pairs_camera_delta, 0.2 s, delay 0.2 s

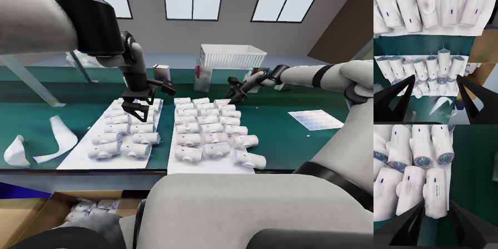R 246 -141 621, -61 54 58, -9 -77 63, 53. L -141 -50 372, -3 67 74, -1 74 -67, 89. Base. Camera 390, 2 -69 -72

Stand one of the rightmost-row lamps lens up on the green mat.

R: position x=+1 y=+1 z=+4 rotation rx=+0.2 ry=+0.1 rz=-0.1 grip=-1 | L: rotation rx=+0.0 ry=+0.0 rz=+0.1
